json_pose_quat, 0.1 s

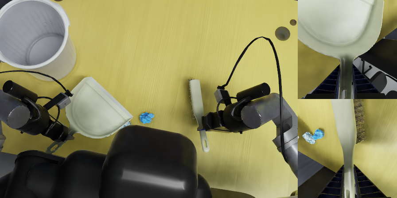R 245 -173 101, -11 48 -87, 13 -86 -49, 22. L 138 253 128, -5 -46 -89, -38 -81 45, 26. Camera 80 -23 1300, 19 4 -98, 19 -98 0
{"right": {"position": [0.245, -0.173, 0.101], "rotation": [0.250, -0.964, -0.077, 0.038], "gripper": 0.022}, "left": {"position": [0.138, 0.253, 0.128], "rotation": [0.239, 0.951, -0.193, 0.021], "gripper": 0.026}}

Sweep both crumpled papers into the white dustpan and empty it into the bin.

{"right": {"rotation": [0.251, -0.964, -0.077, 0.037], "gripper": 0.000}, "left": {"position": [0.098, 0.270, 0.144], "rotation": [0.235, 0.935, -0.264, 0.007], "gripper": 0.000}}
